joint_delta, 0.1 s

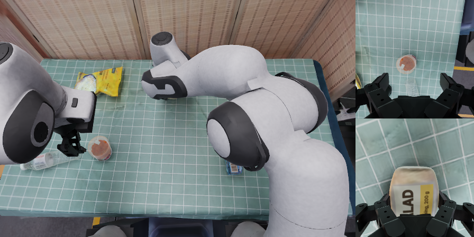R joints 13 45 13 -95 -14 138 99, 618 34 20, 0 0 -100, -93 36 0, 70. L joints 1 -41 0 -155 1 112 45, 322 256 297, -2 1 -100, -100 0 2, 85. Camera 130 -15 850, 39 1 -92, -3 -100 -2

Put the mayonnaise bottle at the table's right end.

R499497501498501499499460
